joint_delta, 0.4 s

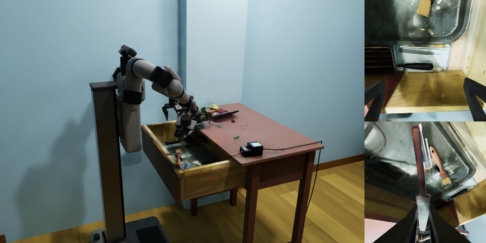R joints -80 77 -100 -130 -107 -36 3, 260 -140 58, 15 38 -91, -72 68 16, 13. L joints -55 73 -74 -142 -8 57 -58, 309 179 43, 2 0 -100, -100 2 -2, 89. Camera -359 -1634 722, 35 87 -34, 93 -37 0

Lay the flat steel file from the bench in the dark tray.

R618388530615459553436487
